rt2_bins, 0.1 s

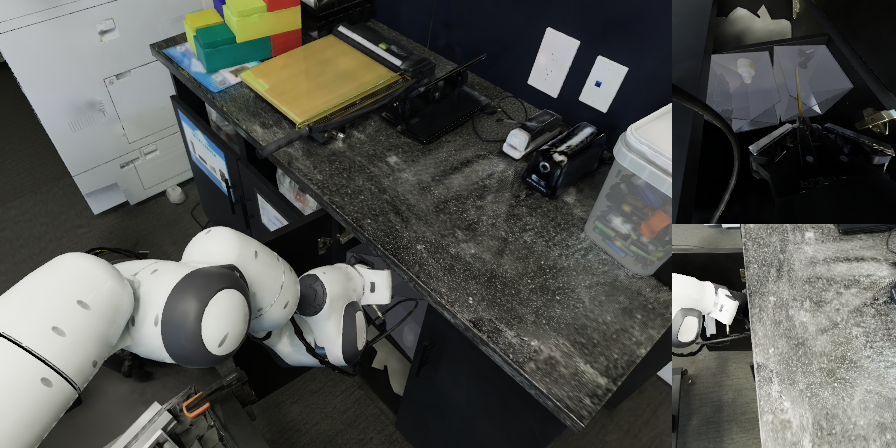R 749 224 -166, 71 19 -68, -5 97 23, 6. Camera 275 -223 763, 39 52 -76, 80 -60 0

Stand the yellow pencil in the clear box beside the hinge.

0 127 129 123 122 125 134 255
